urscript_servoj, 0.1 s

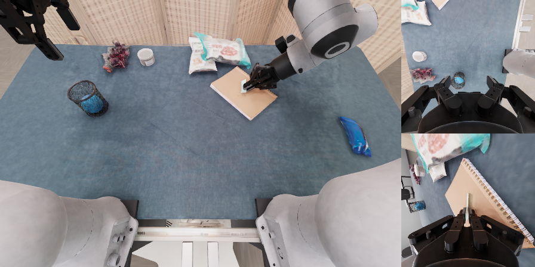R joints -3 21 -4 -139 68 132 -107, 445 -192 36, 5 67 -74, -6 -74 -67, 7. L joints 0 -40 0 -154 -1 111 44, 324 244 304, -3 0 -100, -100 0 3, 85. Camera 20 -9 511, 44 -1 -90, -1 -100 0
servoj([-0.0570, 0.3626, -0.0708, -2.4265, 1.1828, 2.3028, -1.8691]) # right
rq_move(233) # right
servoj([-0.0061, -0.7060, -0.0054, -2.6818, -0.0089, 1.9423, 0.7761]) # left
rq_move(0) # left

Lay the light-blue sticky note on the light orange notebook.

servoj([-0.0793, 0.3218, -0.0950, -2.4394, 1.1246, 2.2720, -1.8447]) # right
rq_move(207) # right
